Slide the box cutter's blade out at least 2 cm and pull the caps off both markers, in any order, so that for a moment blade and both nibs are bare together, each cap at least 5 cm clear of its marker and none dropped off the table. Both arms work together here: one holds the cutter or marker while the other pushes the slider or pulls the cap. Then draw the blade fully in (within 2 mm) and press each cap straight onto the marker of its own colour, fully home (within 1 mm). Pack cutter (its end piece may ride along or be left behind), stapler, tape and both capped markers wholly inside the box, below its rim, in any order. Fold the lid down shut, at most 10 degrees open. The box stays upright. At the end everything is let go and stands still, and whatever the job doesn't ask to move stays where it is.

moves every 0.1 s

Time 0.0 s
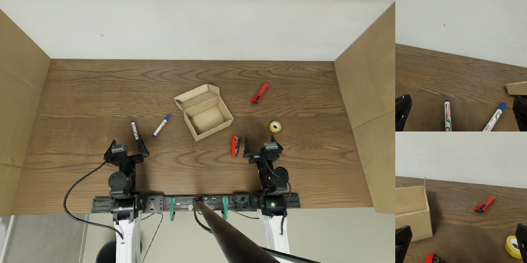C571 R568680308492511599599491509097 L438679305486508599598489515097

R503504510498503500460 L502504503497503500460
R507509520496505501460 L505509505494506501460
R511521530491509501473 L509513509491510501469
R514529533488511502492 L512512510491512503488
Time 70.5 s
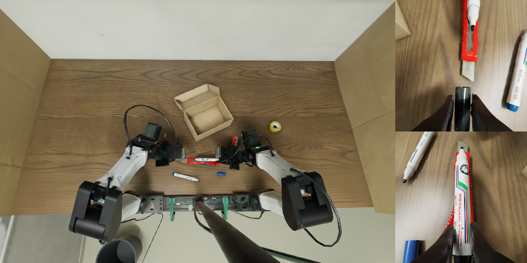C571 R528715290425567498499502600016 L484713292555583500502499400015

R499492504503499502490 L497499494
R499493504 L497500494
R499493504 L497500494
R499493504 L498500495
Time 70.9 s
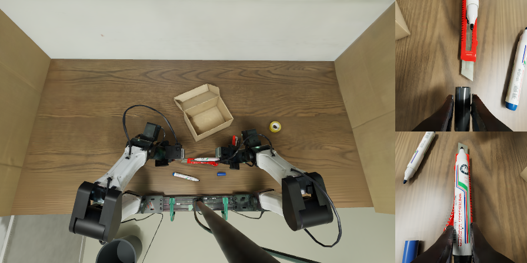C571 R528715290425566498499501600016 L484713292556583500501499400015

R499495503 L499500495
R499497502 L499502495
L499502496
L499502498
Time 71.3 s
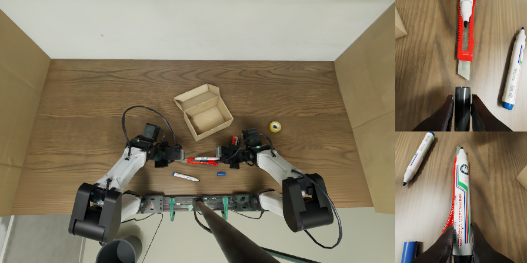C571 R528714291424565499498500600016 L483713290556583499501498400015

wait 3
R497500500 L503500499
R494500500 L507499499
R487500499 L507499500
R482501499 L505500500
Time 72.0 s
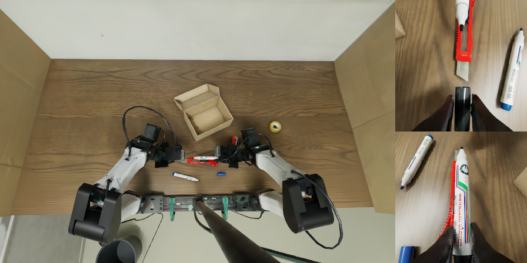C571 R526713292424565500498499600016 L484713290556583499501497400015

R487503497497501499490 L504500501
R490505496496503498490 L504500501
R490506497497503498490 L503500501
R489506496496502498490 L503500501
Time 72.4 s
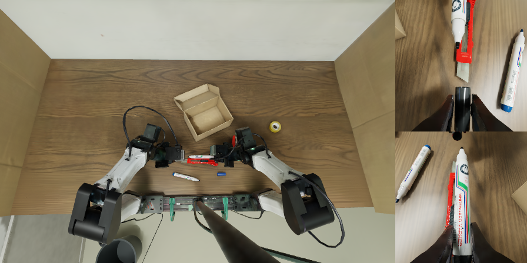C571 R521711293423563500498497600016 L484713290557582499502498400015

R494508494495502497490 L502500501
R495508494496502497490
R494508496497502497490
R493508496497501497490
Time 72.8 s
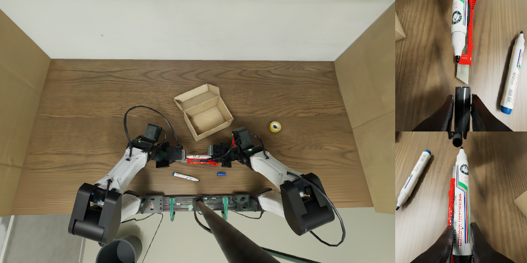C571 R518711292423563500498498600016 L485713290557582499502497400015

R493509495497501497490
R494509496497501497490
R497509496497502497490
R500510497497502497490
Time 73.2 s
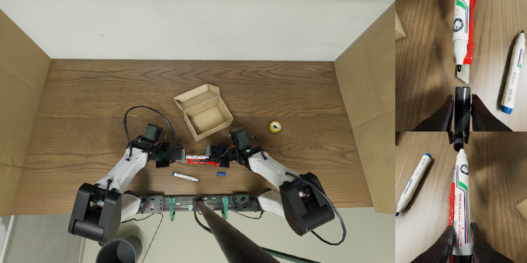C571 R516711292423563500498499600016 L485713290556583499502497400015

R501510497497502497490
R501510496498501497490
R501510496498501497490
R502509495498501497490
